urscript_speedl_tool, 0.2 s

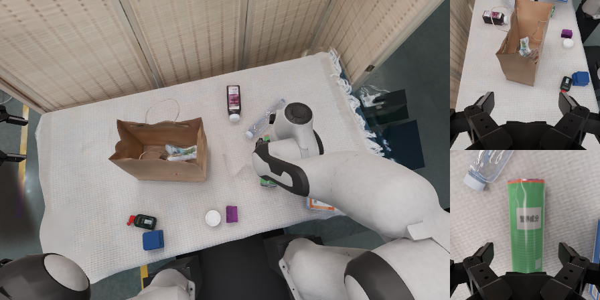R 183 894 282, 0 100 0, 99 0 -14, 85. L -488 567 211, 56 82 12, 21 0 -98, 85. Camera 1008, 0 95 31, 100 0 0

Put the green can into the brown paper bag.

speedl(in_tool([0.003, 0.005, 0.128, 0.00, 0.00, -0.01]), a=5) # right
rq_move(0) # right
speedl(in_tool([0.000, 0.000, 0.000, 0.00, 0.00, 0.00]), a=5) # left
rq_move(0) # left
